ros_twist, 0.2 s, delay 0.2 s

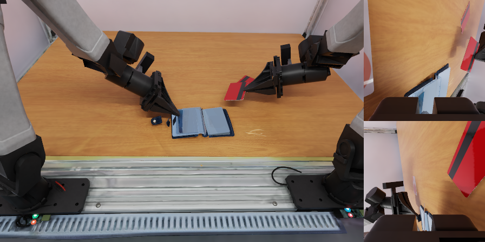R 286 -177 58, 24 90 -35, -11 -34 -93, 0. L 221 27 30, 3 -81 -59, 6 -59 81, 0. Camera -196 31 425, 70 -3 -71, -3 -100 2

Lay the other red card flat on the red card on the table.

right_twist: {linear: {x: 0.072, y: -0.063, z: -0.013}, angular: {x: -0.02, y: 0.02, z: -0.34}}
right_gripper: {position: 0.000}
left_twist: {linear: {x: 0.001, y: -0.001, z: -0.005}, angular: {x: 0.00, y: 0.00, z: 0.00}}
left_gripper: {position: 0.000}
